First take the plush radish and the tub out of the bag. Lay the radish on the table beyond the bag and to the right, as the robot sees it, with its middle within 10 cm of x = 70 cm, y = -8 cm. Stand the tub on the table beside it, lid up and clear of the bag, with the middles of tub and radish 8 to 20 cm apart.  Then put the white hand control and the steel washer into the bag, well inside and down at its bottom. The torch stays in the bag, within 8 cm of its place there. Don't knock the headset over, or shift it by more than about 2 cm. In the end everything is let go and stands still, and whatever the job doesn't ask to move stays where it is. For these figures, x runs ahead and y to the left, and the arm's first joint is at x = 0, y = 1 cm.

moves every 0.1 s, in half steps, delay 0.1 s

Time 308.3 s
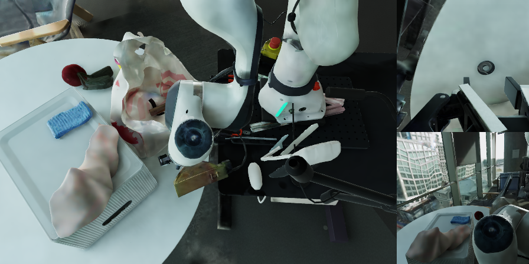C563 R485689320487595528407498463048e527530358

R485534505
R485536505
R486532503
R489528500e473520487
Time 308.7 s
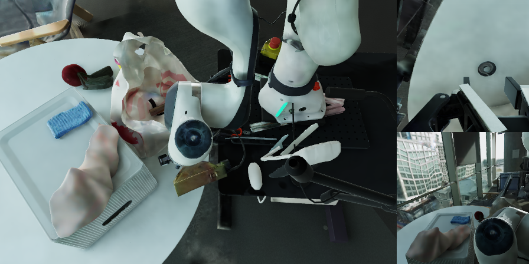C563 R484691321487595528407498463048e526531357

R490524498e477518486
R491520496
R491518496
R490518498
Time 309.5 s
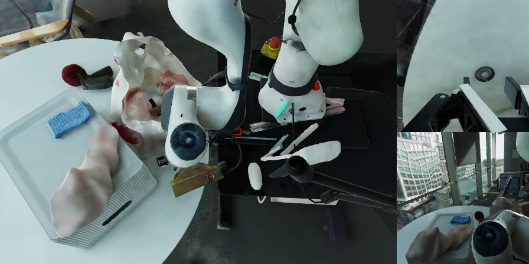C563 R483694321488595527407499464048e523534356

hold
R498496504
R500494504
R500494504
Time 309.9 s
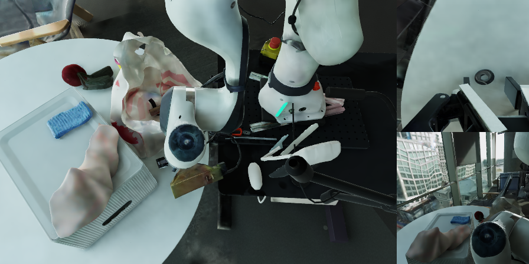C563 R483695321489596527407500463048e522534356

R500494504
R500494504
R500494504
R500494504
R499494502
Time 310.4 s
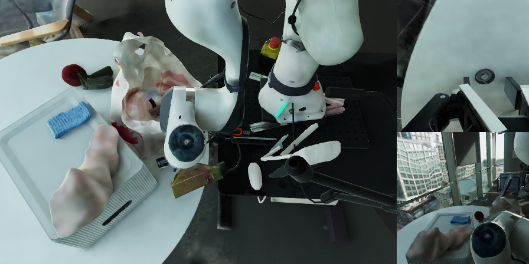C563 R483695321489595528407500463048e522534356

R499494502
R500496500
R502496501
hold
hold
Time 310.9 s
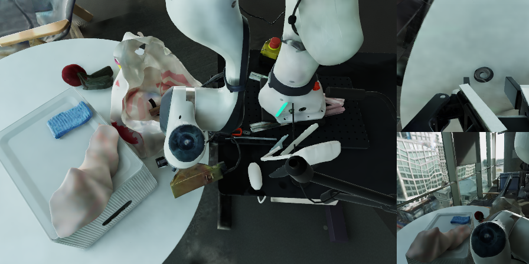C563 R482694321488595528407500462048e522534356

R504500502
R504500502
R504504502
R504506500
R503508499
R501510498
R501512498
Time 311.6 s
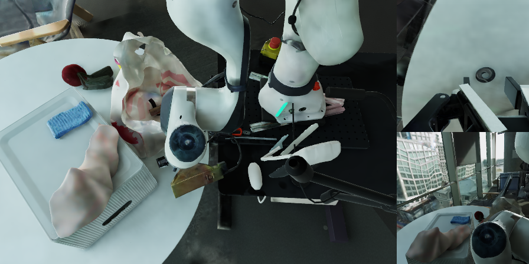C563 R483694321488595528407500463048e522534355

R498514499e497508481
R498518499e496508479
R499518497
R497518490
R496518488
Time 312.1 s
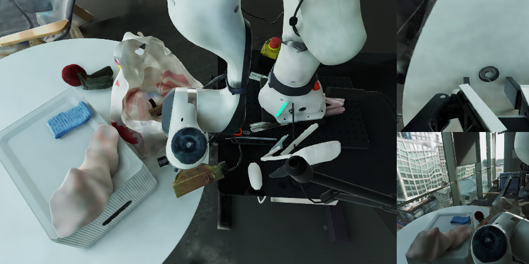C563 R483695322488594531408501462048e523534353

R496520488494502500500
R496522488494502500500
R497524486494502500500e489514480
R497526486494502500500e488516478
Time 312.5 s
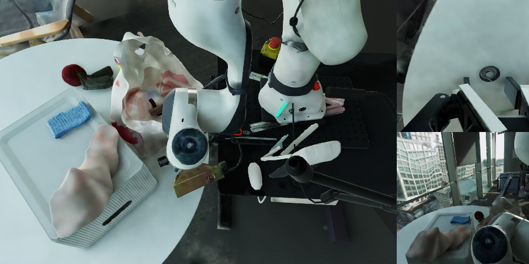C563 R483695323488594531408501462048e523534352

R498528484494502500500
R498528484494504500500
R498530484492504499500
R499532487492504499500
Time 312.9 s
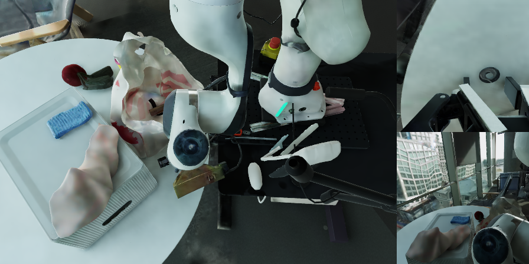C563 R483696323487594531408500461048e524534350

R500500500500500500500
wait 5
R501500498498500499500
R502500496496502498500
R500500494494502498500
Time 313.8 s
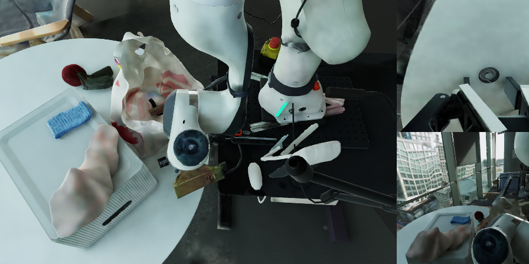C563 R483696323487594531408500461048e524534350

R501502492493502497500
R501502492493502497500
R501502492494502500500e502500496
R499502491494500500500e502500496
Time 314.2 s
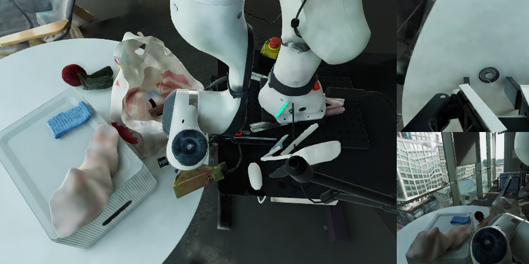C563 R483696322488594531407500462048e524534350

R499502491494500500500
R499504491494500500500
R500504494
hold
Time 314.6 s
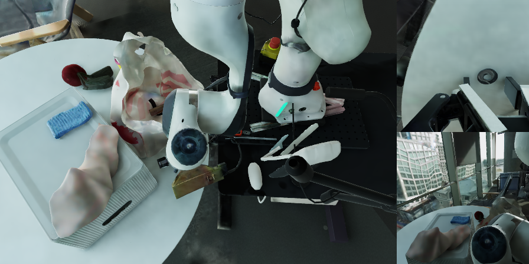C563 R483696322488595530407500463048e524534350

hold
hold
hold
hold
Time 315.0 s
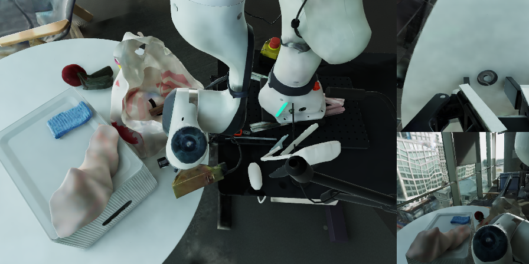C563 R483696321488595529407500463048e524534350

hold
hold
R501502498
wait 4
R501502498500500500460
R501502498500500500460
R501502498500500500460
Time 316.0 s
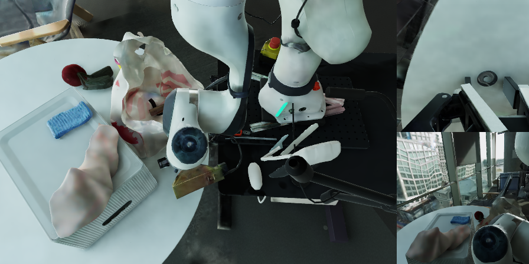C563 R483696321488595529407499462040e524534350

R502504501501500498465
R504504502501500498475
R504504502501500498477
R504504502501500498477
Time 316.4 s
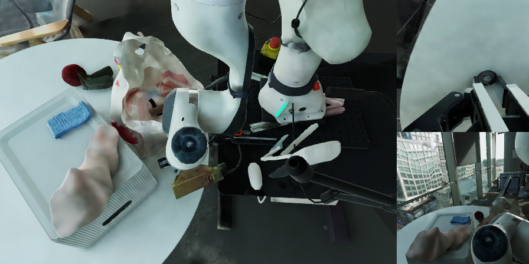C563 R483695321487595528407499462023e525534350

R504504502501500498477
R504504502
R504504502
R504504502
R504504502
R504504502
R504504502
R504504502
R504504502
R504504502
R504504502
R504504502
R504504502
R509474489
R514444476
R519398460497492497490
R514356456496484498490
R505322466495476502490
